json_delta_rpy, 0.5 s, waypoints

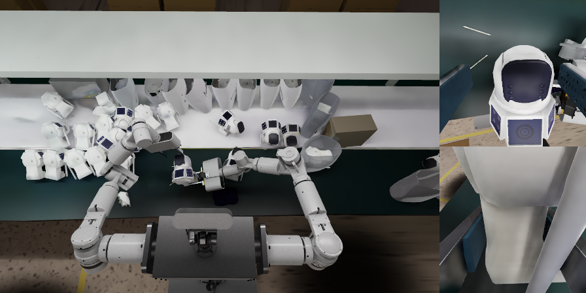R 387 115 136, -6 91 -42, 98 14 16, 40. L 474 192 276, 9 -27 -96, 8 -96 28, 76. Camera -108 -45 1406, 48 0 -88, 1 -100 0

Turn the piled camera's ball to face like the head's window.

{"right": {"position": {"x": -40.9, "y": -95.3, "z": 43.6}, "rotation": {"roll": 2.2, "pitch": 1.2, "yaw": 0.6}, "grip": 0.25}, "left": {"position": {"x": -18.1, "y": 34.5, "z": 33.3}, "rotation": {"roll": 0.2, "pitch": 0.0, "yaw": 0.3}}}
